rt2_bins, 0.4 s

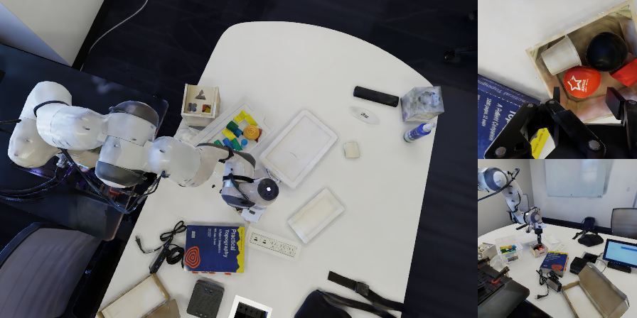R 644 0 87, -11 -14 -98, 78 60 -17, 58. Camera 630 -79 1423, -6 18 -98, 95 33 0

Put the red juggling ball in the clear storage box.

0 126 125 128 129 129 127 84
